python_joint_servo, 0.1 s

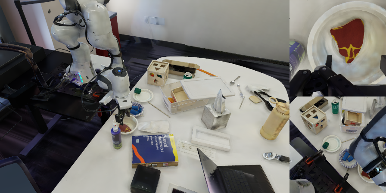R joints -34 32 1 -148 -21 180 -5, 358 -195 96, 0 1 -100, 15 99 1, 70. Camera 733 -928 984, -25 72 -65, 95 33 0
arm.servo_j([-0.599, 0.559, 0.010, -2.575, -0.365, 3.142, -0.091])
arm.gripper.move(0.070)

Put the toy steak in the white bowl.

arm.servo_j([-0.765, 0.297, 0.170, -2.683, -0.307, 2.974, -0.176])
arm.gripper.move(0.087)
